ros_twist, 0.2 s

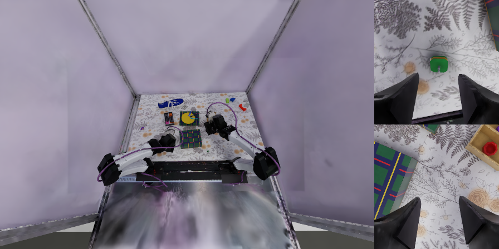R 281 -144 114, 61 36 -71, 50 -87 0, 50. L 157 167 59, 51 -13 -85, -26 -96 -1, 49. Camera -169 10 958, 50 2 -86, 0 -100 -2

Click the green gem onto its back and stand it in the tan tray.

right_twist: {linear: {x: 0.000, y: 0.000, z: 0.000}, angular: {x: 0.00, y: 0.00, z: 0.00}}
right_gripper: {position: 0.050}
left_twist: {linear: {x: -0.003, y: -0.001, z: -0.012}, angular: {x: -0.11, y: -0.27, z: 0.00}}
left_gripper: {position: 0.020}
